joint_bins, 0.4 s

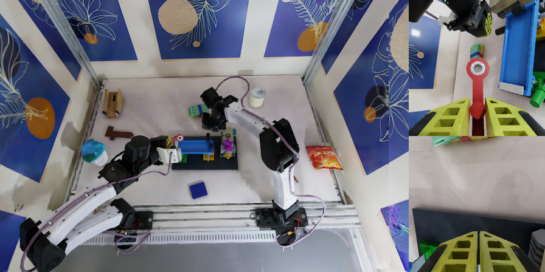R joints 35 116 95 -49 -4 38, 380 -30 88, 23 25 -94, -2 -96 -26, 0. L joints -39 46 35 -17 -5 64, 247 126 202, 73 -49 -48, -59 -11 -80, 13. Camera -169 -15 949, 51 1 -86, -2 -100 -2

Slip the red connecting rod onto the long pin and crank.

128 128 127 127 127 128 0 84 144 114 175 94 147 0
